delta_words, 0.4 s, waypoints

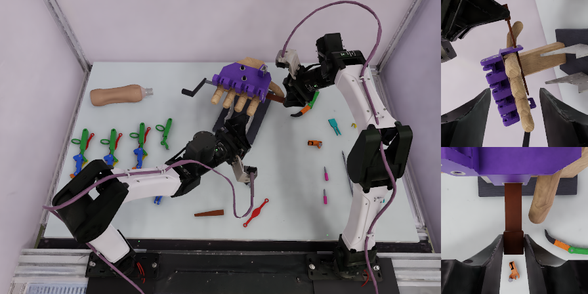R 193 775 623, -64 72 27, 39 1 92, 24. L 46 766 520, 76 20 62, -25 97 -1, 59. Camera 958, -1 86 51, 100 1 0

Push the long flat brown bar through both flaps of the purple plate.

R left 17 down 1 away 8 tipleft 1 close 24 L right 0 tipaway 0 open 1
